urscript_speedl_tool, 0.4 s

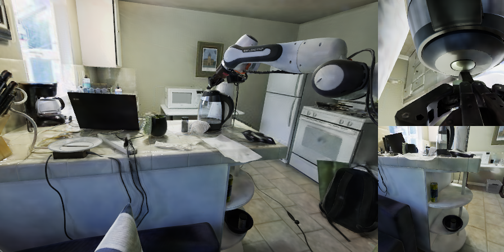R 121 82 1096, -48 72 50, -72 0 -69, 1. Camera 337, 1 28 96, 100 -5 0

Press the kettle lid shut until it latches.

speedl(in_tool([0.001, 0.001, 0.000, 0.00, 0.00, 0.00]), a=5)
rq_move(254)
